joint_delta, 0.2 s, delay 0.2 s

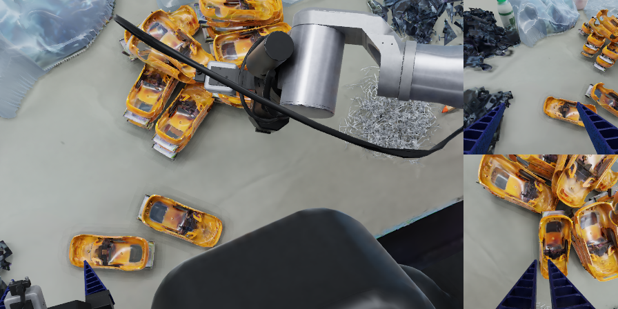R joints -46 -52 57 -102 -55 67 -91, 371 -161 92, 19 21 -96, 85 -52 5, 17. L joints 49 19 -12 -140 10 27 93, 241 225 154, 80 -12 -59, -16 -99 -2, 103. Camera 127 -7 1180, 16 -7 -98, -41 -91 0

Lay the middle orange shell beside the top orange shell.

R504522508532511484489501
